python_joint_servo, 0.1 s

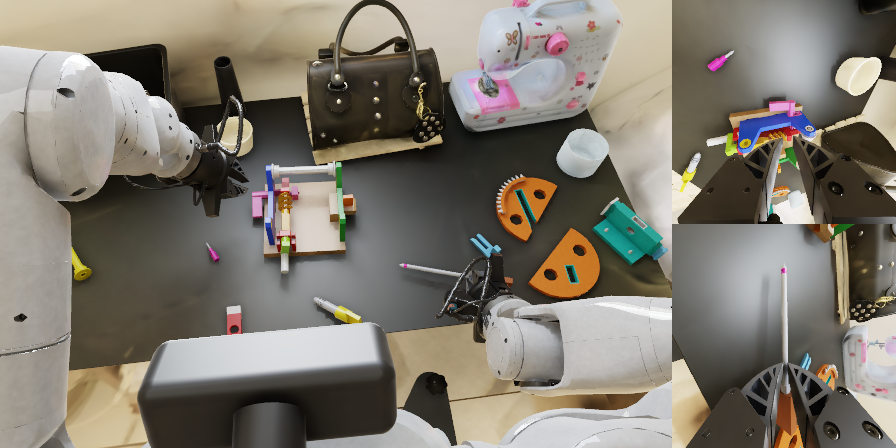R joints 14 -18 -76 -125 33 33 -36, 354 -300 37, 72 0 -70, 69 -17 71, 7. L joints -33 -97 95 -86 74 26 22, 526 98 128, 28 -39 -88, 96 1 30, 22. Camera 0 -27 856, 51 -4 -86, -7 -100 0
right.servo_j([0.252, -0.319, -1.318, -2.180, 0.568, 0.582, -0.623])
right.gripper.move(0.007)
left.servo_j([-0.575, -1.693, 1.664, -1.494, 1.289, 0.457, 0.390])
left.gripper.move(0.022)

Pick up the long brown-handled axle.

right.servo_j([0.352, -0.272, -1.379, -2.218, 0.532, 0.606, -0.572])
right.gripper.move(0.000)
